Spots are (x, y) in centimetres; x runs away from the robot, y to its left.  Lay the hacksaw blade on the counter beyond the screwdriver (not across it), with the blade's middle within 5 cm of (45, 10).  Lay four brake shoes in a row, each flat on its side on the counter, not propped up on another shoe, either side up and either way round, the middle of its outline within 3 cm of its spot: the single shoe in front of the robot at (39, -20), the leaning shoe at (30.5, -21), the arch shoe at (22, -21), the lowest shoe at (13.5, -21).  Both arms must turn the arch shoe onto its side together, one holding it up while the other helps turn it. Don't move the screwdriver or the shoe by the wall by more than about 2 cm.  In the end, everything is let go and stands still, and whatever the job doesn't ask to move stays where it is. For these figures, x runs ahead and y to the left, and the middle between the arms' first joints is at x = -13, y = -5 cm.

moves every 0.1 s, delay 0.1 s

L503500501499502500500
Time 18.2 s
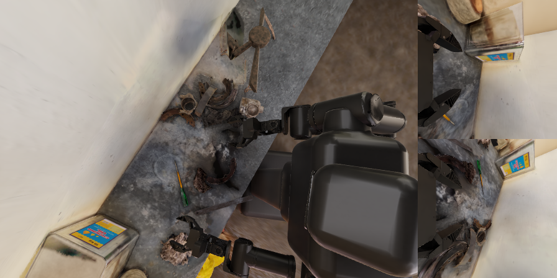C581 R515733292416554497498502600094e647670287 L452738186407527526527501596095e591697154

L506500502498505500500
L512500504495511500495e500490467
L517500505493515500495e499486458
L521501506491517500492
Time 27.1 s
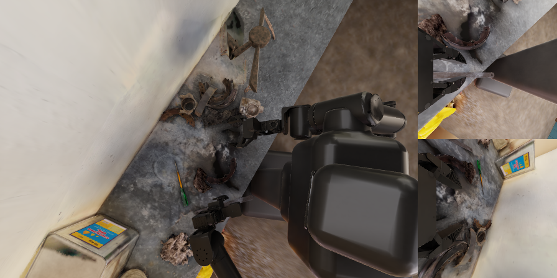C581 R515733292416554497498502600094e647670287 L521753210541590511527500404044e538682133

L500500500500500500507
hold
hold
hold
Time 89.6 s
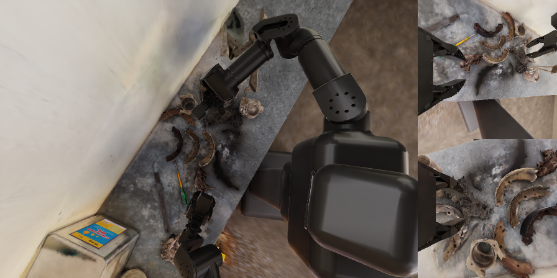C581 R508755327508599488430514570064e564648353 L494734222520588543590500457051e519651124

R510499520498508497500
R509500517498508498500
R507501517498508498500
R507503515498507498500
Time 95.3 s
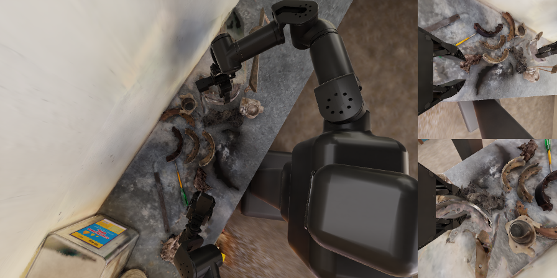C581 R518748339511596474462528588040e574641357 L494734222520588543590500457051e519651124

R502469494500487501490
R503476484500485500490
R505486475500484500490
R508496468500483500490
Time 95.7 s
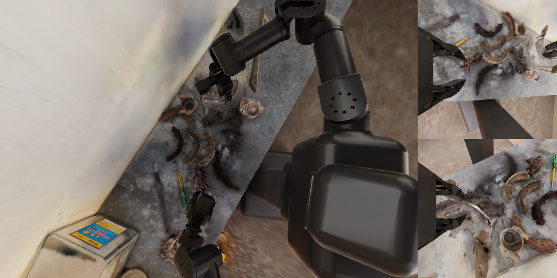C581 R519738334515596477445527579040e574638358 L494734222520588543590500457051e519651124

R508499466500484500490
R509501464500484500490
R508501465500483500490
R508500464500483500490
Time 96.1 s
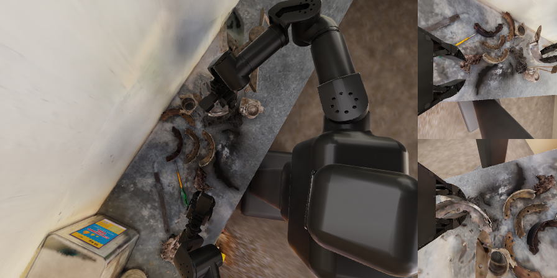C581 R522738320519596482428526565040e571640357 L494734222520588543590500457051e519651124

R508500464500484500490
R509500465500484499490
R509501465500483499490
R508501465500483500490
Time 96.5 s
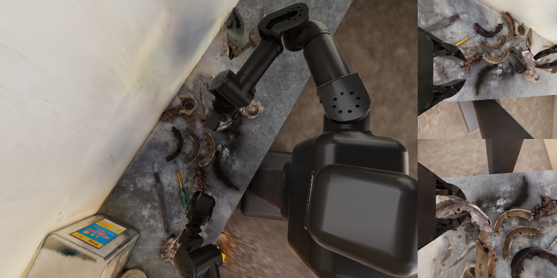C581 R524738306523597488415526546040e564643354 L494734222520588543590500457051e519651124

R509500465500483500490
R509500466500484500490
R509501466500484500490
R508501467500483500490
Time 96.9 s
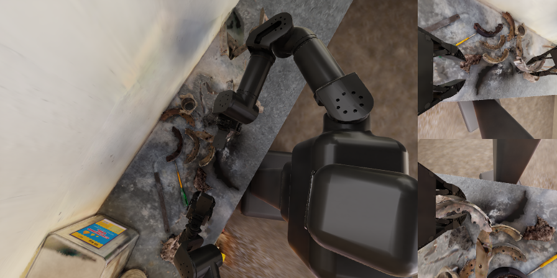C581 R527738293525597494407525526040e555646350 L494734222520588543590500457051e519651124

R508501467500483500490
R507508475501484500490
R505515482501484500490
R504523492501484499490
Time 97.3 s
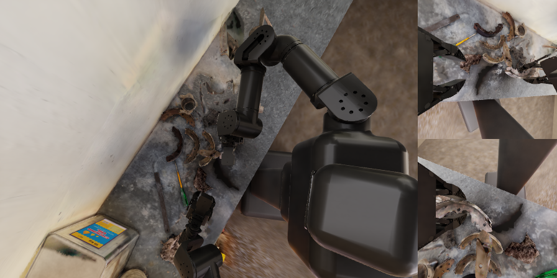C581 R529741282525597500403525503040e545648343 L494734222520588543590500457051e519651124

R502527498501484499490
R502528503501484499490
R502526503501484499490
R502524503502484500490
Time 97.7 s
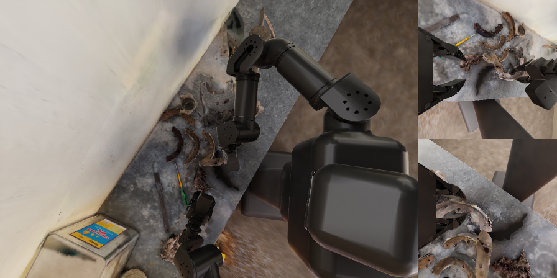C581 R529751281524597506405525481040e539648339 L494734222520588543590500457051e519651124

R501522502501484500490
R502520502501488499490
R501518504501492500490
R501517502501495500490
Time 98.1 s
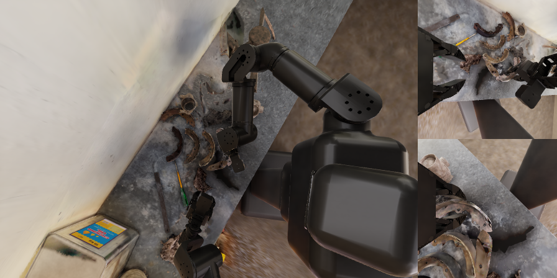C581 R529759281522597511410525464040e535649335 L494734222520588543590500457051e519651124

R502516501
R502515500
R501513500
R501509500
